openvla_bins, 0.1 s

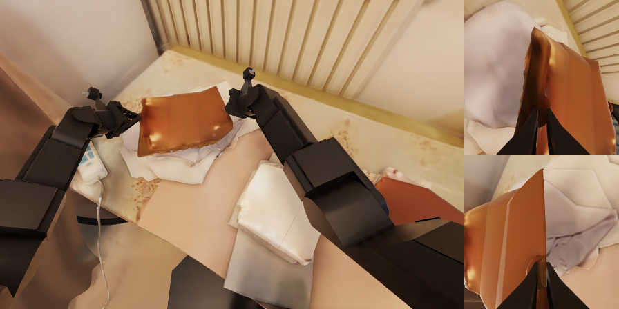R -13 -148 669, -56 -3 83, 82 15 56, 9. L -302 -116 652, 46 -24 86, 71 -48 -51, 9. Base. Camera 710, -1 -51 -86

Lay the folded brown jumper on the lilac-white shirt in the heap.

128 128 128 128 128 128 0 128 128 128 128 128 128 0 128 127 130
